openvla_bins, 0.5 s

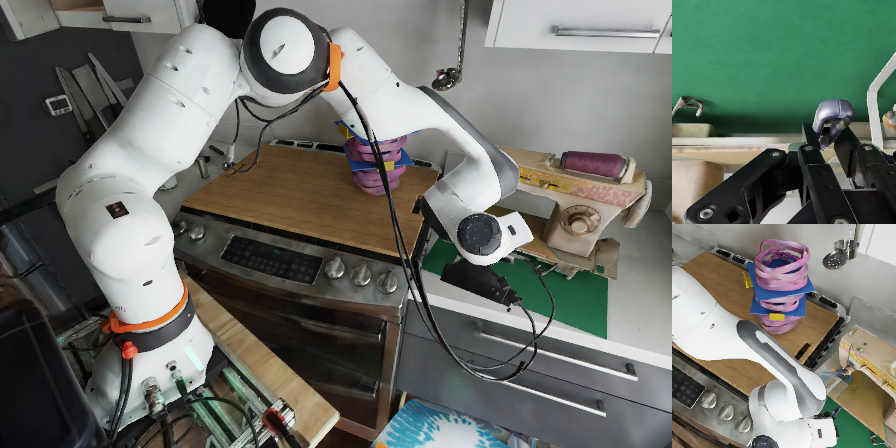R 377 69 868, 42 16 89, -83 -32 45, 20. Camera 646, -2 -81 -59

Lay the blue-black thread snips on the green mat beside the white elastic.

116 132 122 130 131 130 1
